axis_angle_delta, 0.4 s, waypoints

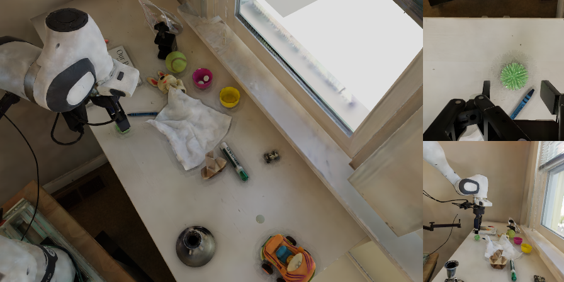R 403 83 64, 0 1 -100, 28 96 1, 61. Camera 234 -392 812, 33 30 -90, 65 -76 -1

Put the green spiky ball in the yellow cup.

position: 0.1 0.4 -4.4; rotation: -0.56 0.82 0.12 0.2; gripper: 6.1
